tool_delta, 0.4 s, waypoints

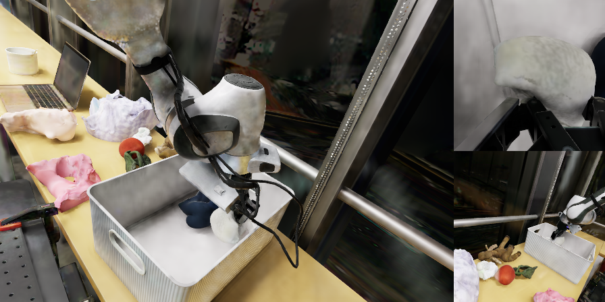R 109 451 498, 16 98 11, -71 3 71, 42. Camera 538, 11 48 87, 98 -22 0

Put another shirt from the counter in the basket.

R491505520497496499461
